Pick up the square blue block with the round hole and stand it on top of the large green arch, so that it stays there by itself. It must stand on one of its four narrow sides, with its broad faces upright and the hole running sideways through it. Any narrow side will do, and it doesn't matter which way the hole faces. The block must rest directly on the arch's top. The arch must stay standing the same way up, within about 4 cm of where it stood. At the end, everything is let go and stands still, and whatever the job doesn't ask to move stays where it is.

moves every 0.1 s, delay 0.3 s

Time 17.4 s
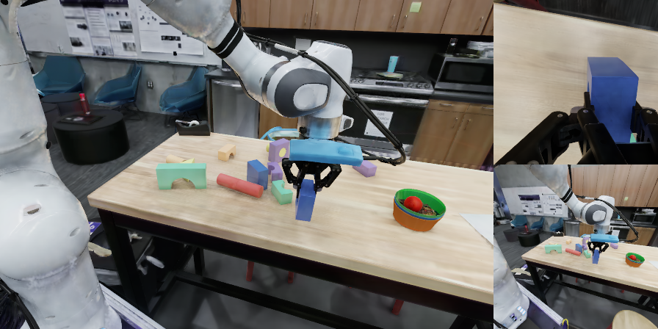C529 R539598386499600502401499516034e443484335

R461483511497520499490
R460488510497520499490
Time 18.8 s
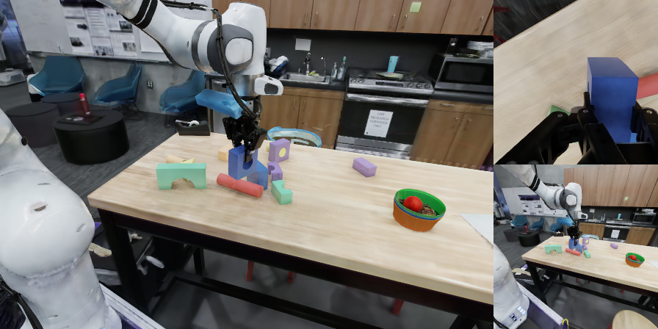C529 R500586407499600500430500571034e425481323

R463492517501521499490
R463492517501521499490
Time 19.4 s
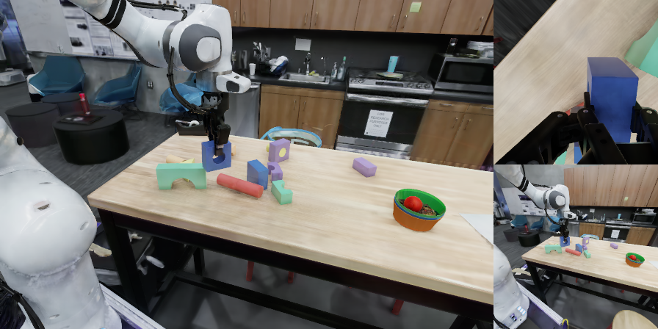C529 R479587418499600499455500589034e420481322

R467495518501520498490
R477494513501515499490
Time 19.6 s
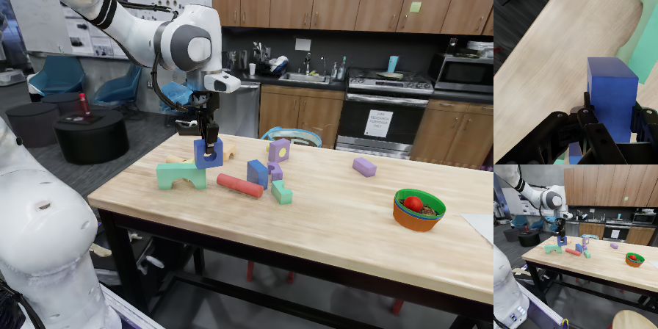C529 R475587420499600499461501592034e419481322

R482495511501513499490
R486496510501512499490
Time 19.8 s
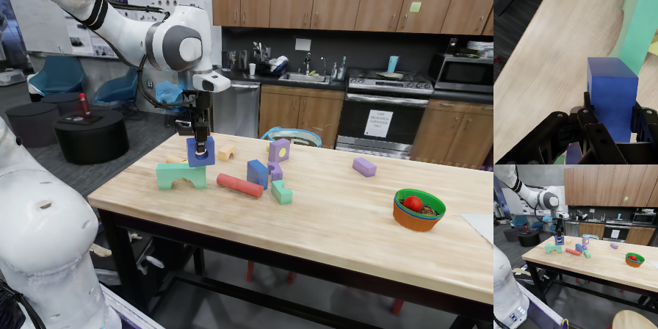C529 R467588424499600499472501596034e418481323

R487497510501511499490
R488498510501510499490
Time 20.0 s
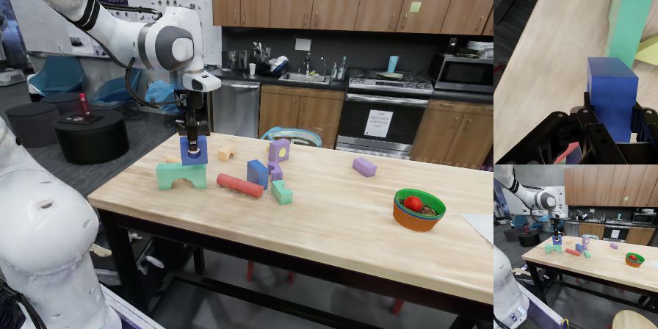C529 R463588426500600499477501597034e417482323

R490498509501509499490
R493497508501508499490
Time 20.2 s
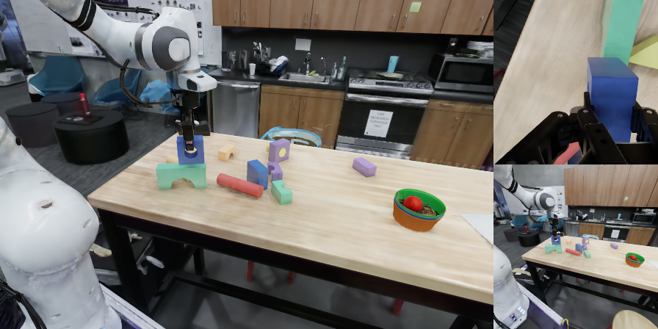C529 R461588427500600499482501598034e417482323

R494497508500507500490
R494496508500507500490
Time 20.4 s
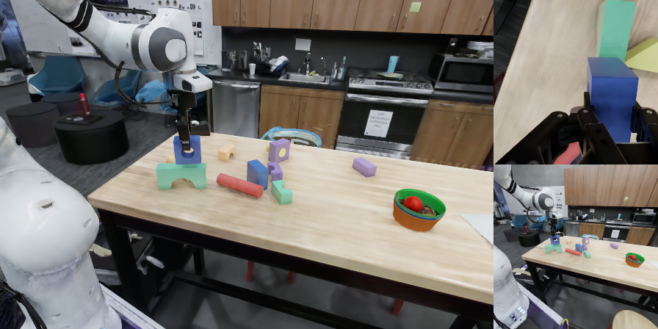C529 R458589428500600499486501599034e416482324

R494496508501507500490
R495495509501506500490
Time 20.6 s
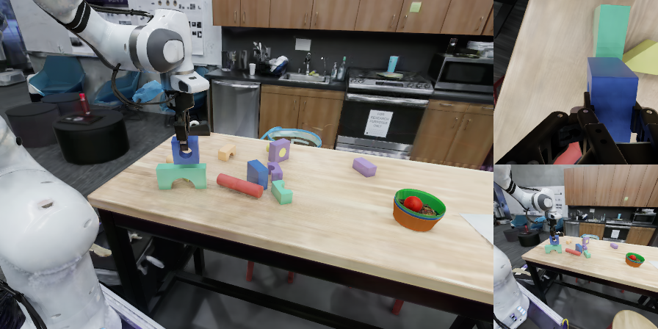C529 R456590429500600499489501599034e416482324

R497494507501504499490
R499494506500503499490
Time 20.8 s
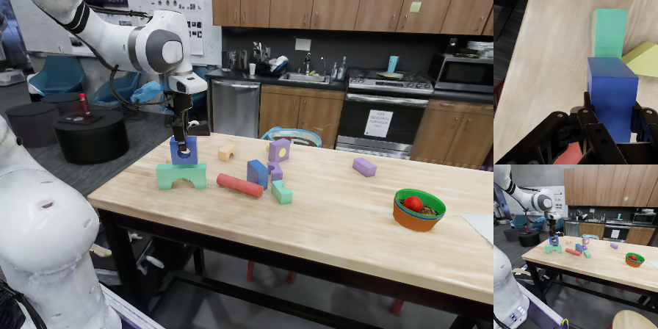C529 R455590429500600499492501600034e416482324

R501494505500503499490
R502493505
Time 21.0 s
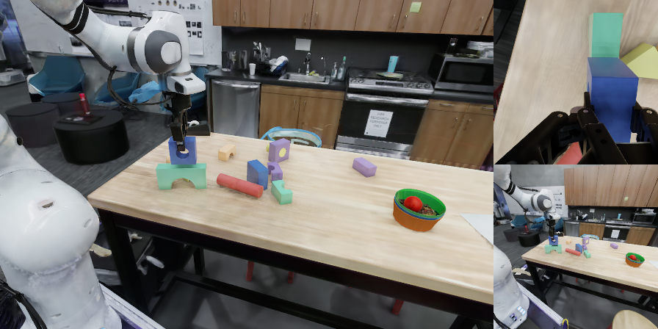C529 R454590430500600499493501600034e416482325

R503493504
R503493505
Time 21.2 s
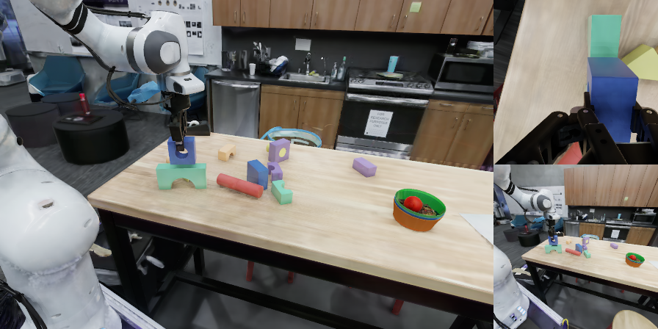C529 R454591430500600499494501600034e416482325

R503493504
R503494503
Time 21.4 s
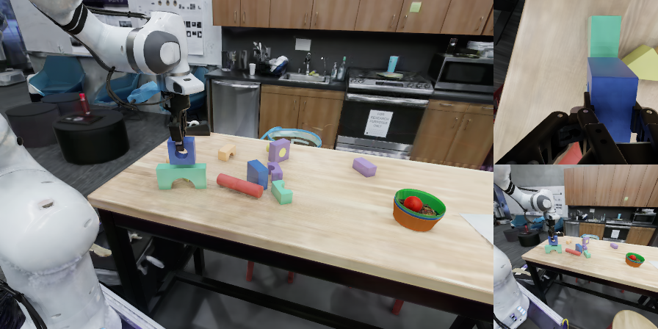C529 R453591430500600499494501600034e416482325

R503496501
R503498499
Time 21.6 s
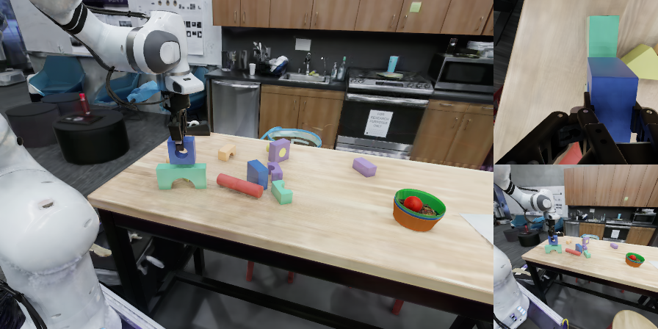C529 R453590431500600500495500600034e416482325

R502500498
R501501498
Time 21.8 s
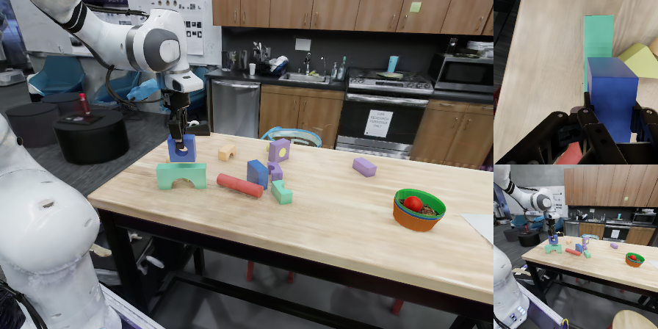C529 R454589432500600500496500600034e416482325

hold
hold
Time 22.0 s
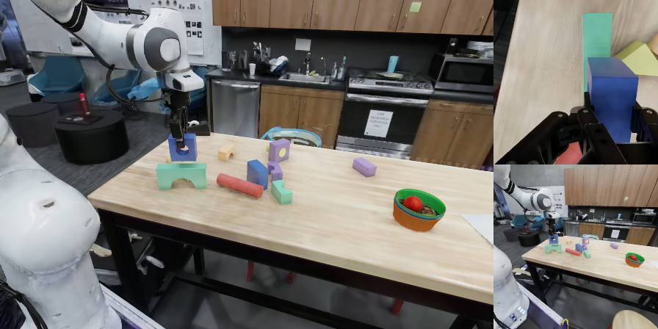C529 R454589432501600500496500600034e417482325

hold
hold
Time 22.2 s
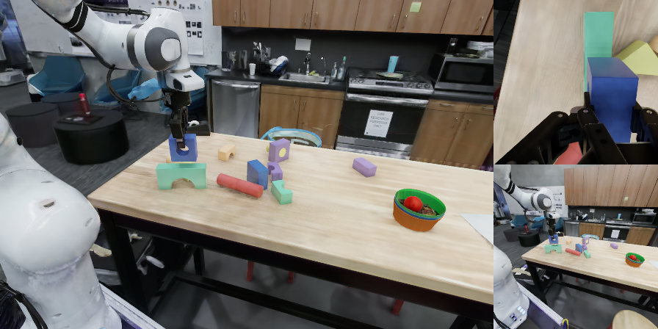C529 R454589432501600500496500600034e417482325

hold
R496503499500499500490
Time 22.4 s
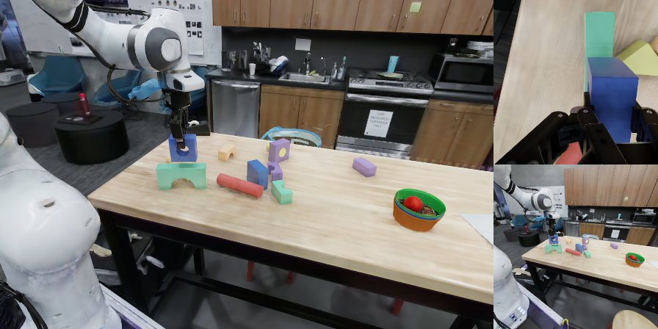C529 R454589431501600499496501600034e417482325

R493506499
R490509499501498500490
R490510498
R492510498501498500490
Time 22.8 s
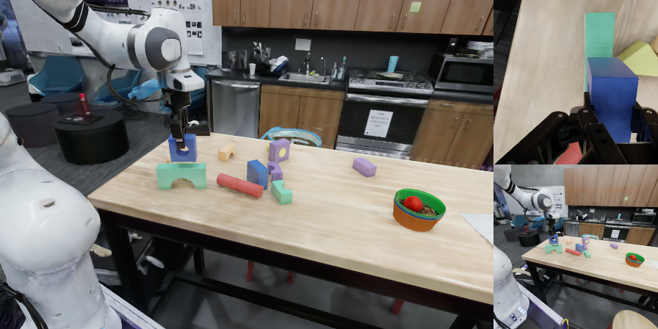C529 R454589431500600499496501600034e417482325

R495511499
R497512500
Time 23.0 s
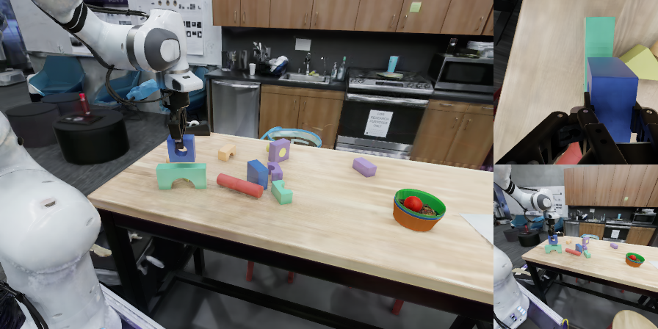C529 R453590432500600499495501600034e417481325

R498513500
R499512500
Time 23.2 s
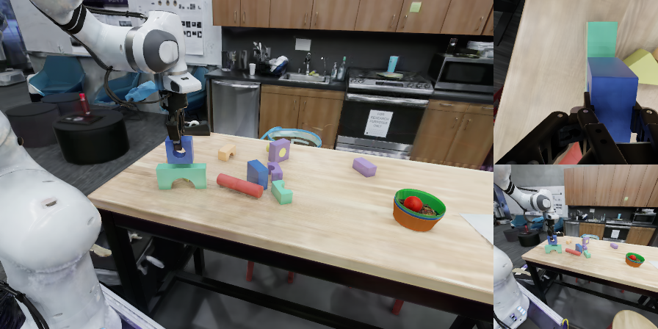C529 R451591431500600498494502600034e417481326

R499509501
R499507501
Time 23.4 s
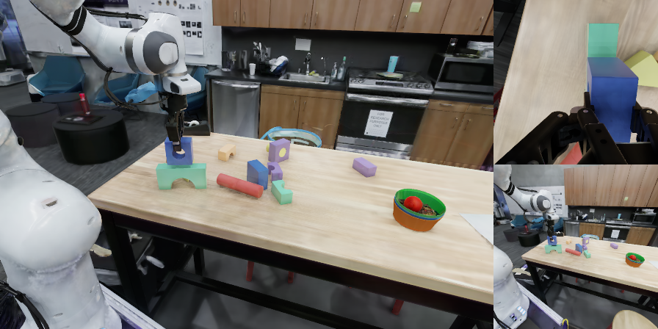C529 R451592431500600498494502600034e418481326

R499505501
R499504501
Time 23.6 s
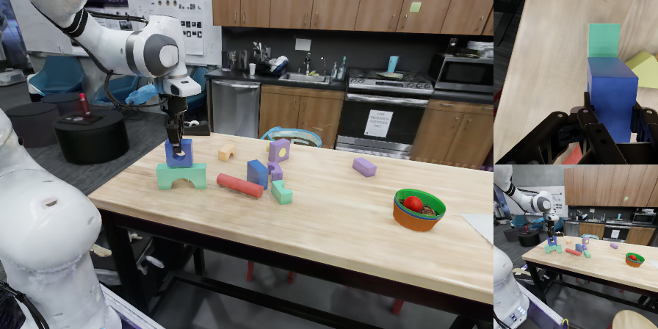C529 R451593431499600498494502600034e418481326

R499504500
R499504499
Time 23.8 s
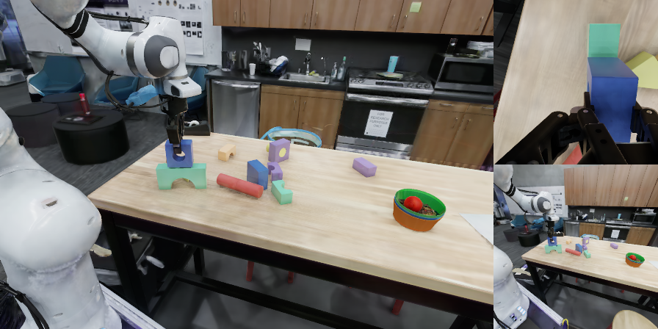C529 R451593431499600497494502600034e418481327

R499502499
hold
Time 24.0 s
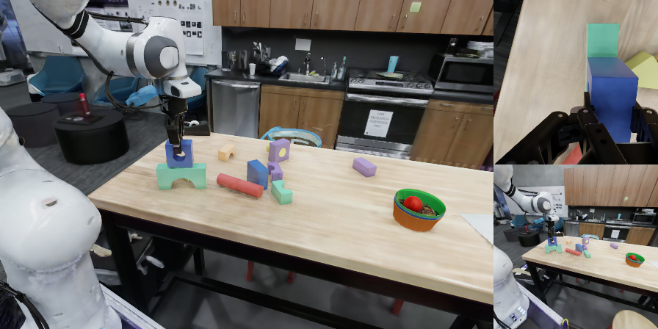C529 R451594431500600498494502600034e418481327

R501498499
R501498498
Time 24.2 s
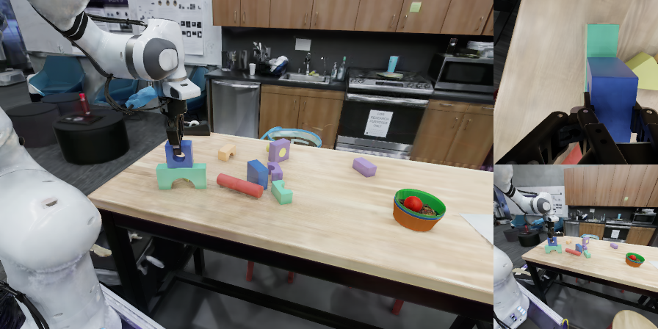C529 R451595432500600499493501600034e418481327

R501498498
R500498498
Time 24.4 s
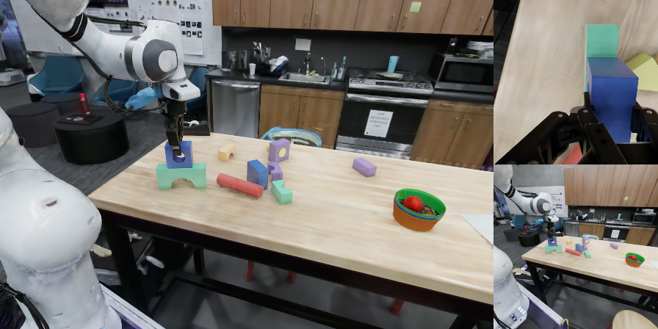C529 R451595432500600499493501600034e418481327

hold
hold
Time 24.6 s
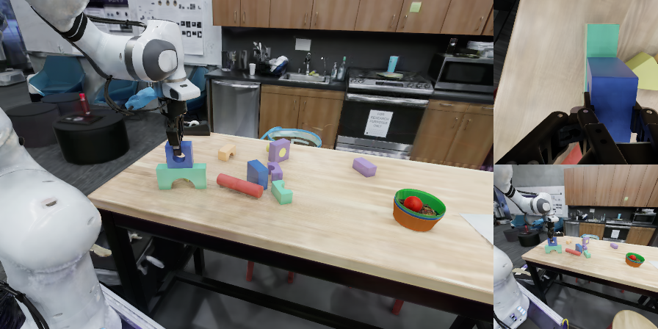C529 R451595431501600499493501600034e418481327

hold
hold
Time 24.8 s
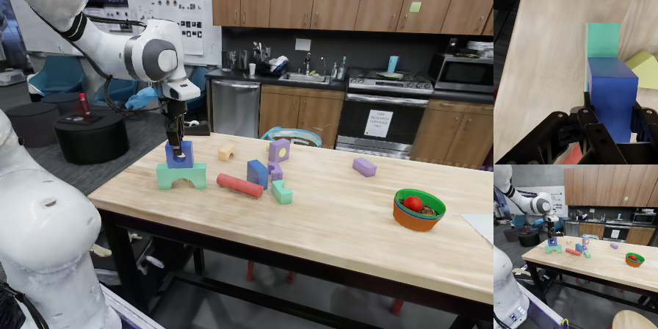C529 R451595431501600500494500600034e417481326

R500500500500500500524
R500500500500500500524
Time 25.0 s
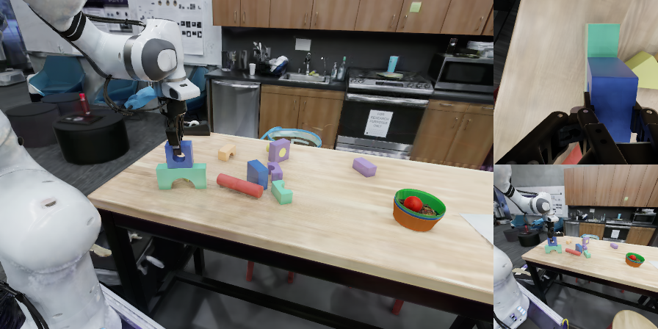C529 R451594431501600500494500600034e417482326

R500500500500500500524
R500500501500500500517
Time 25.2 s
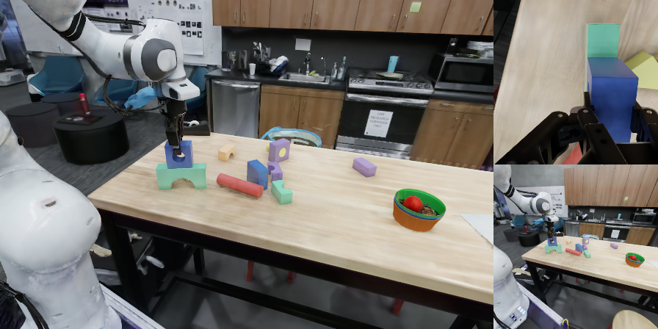C529 R451594431501600500494500600034e417482326

R500500501500500500508
hold
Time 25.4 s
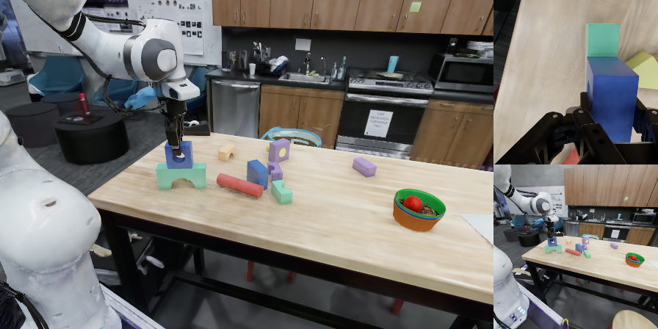C529 R451594431501600500494500600041e417482326

hold
hold
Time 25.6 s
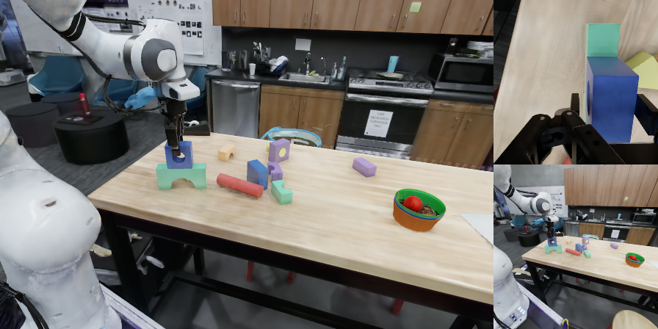C529 R451594431501600500494500600058e417482326

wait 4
R500485501500500500515
R500469500500500500515
R500448500499500500528
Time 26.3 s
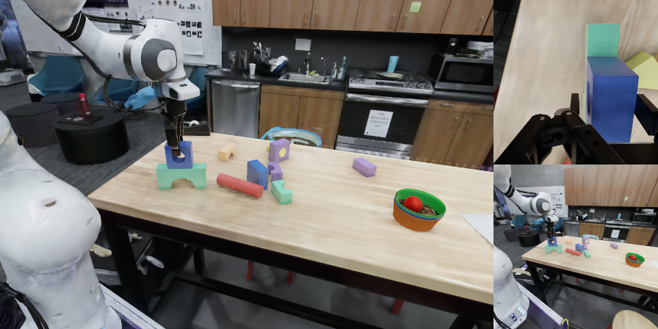C529 R451594431501600500494500600059e417482326

R499433498499500501519
R500446498499500501515
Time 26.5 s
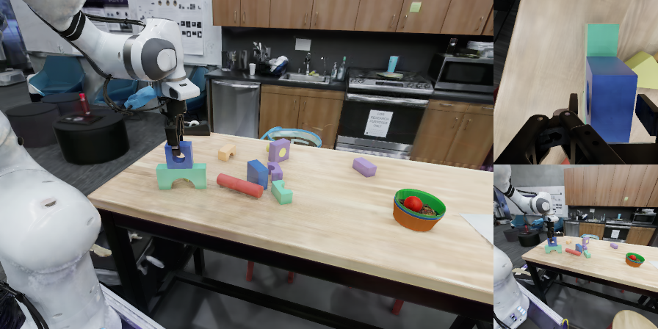C529 R451593431501600500494500600065e417482325

R500466497499500501510
R501486496
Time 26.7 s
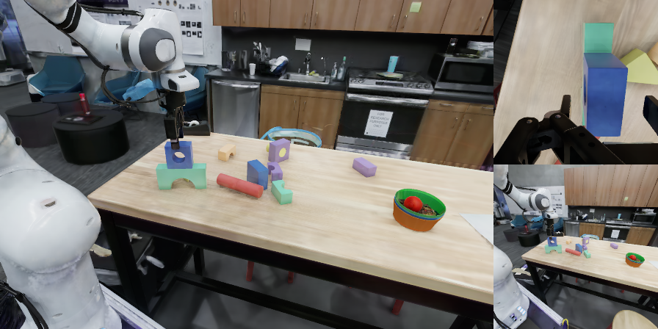C529 R451587432501600500494500600076e415482323

R501498497
R501501497
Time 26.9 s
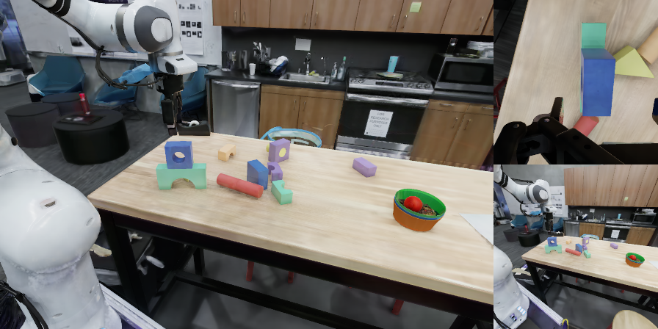C529 R451578432502600501494499600088e414482320

R501501498
hold
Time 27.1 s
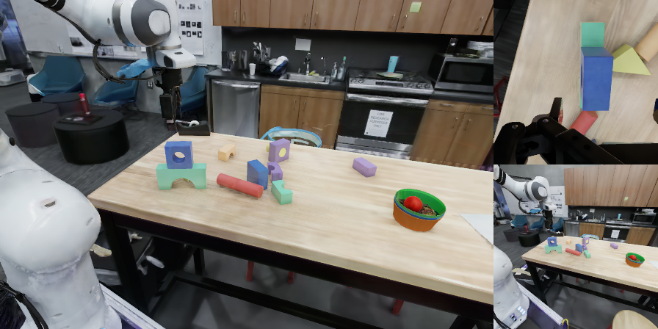C529 R451575432502600502494499600089e413482319

hold
R500499502
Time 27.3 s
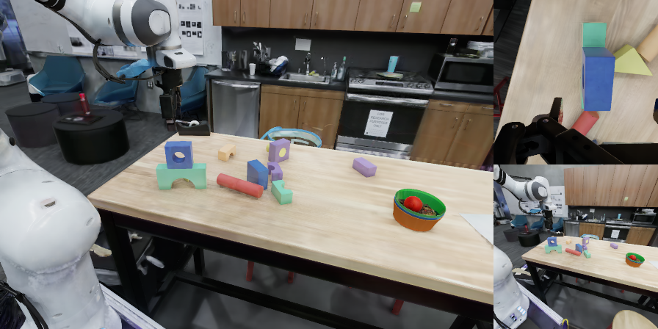C529 R451576431502600501494499600089e413482319

R499499502
R499499502
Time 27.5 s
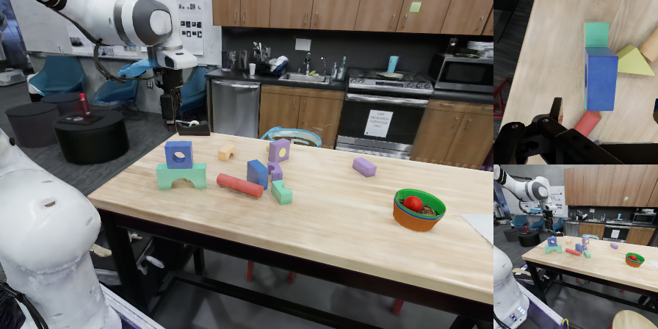C529 R451576431501600500494500600089e413482319

R498500501
hold
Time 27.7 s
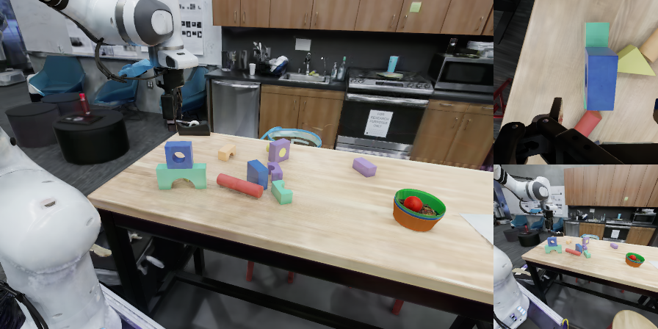C529 R451576431500600499494501600089e413482320

hold
hold
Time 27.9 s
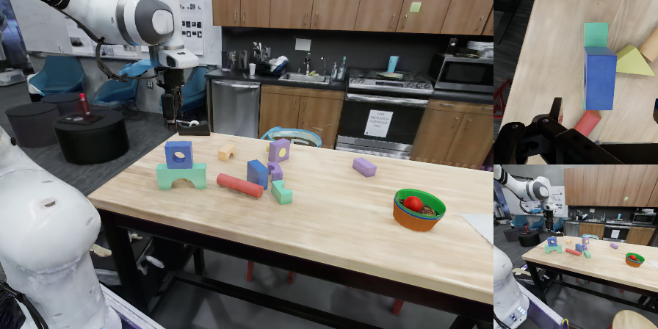C529 R451576431500600499494501600089e414482320

hold
hold
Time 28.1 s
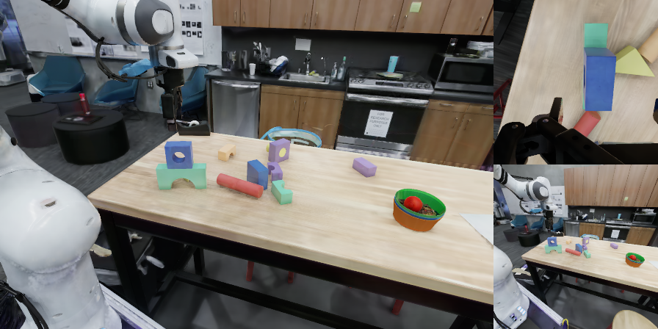C529 R451576431500600499494501600089e414482320

hold
hold
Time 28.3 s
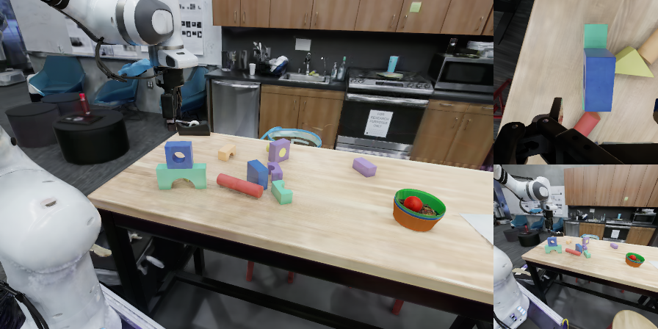C529 R451576431500600499493501600089e414482320

hold
hold
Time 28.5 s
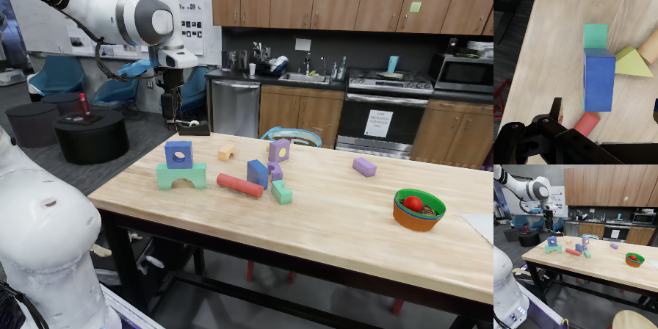C529 R451576431500600499493501600089e414482320

hold
hold
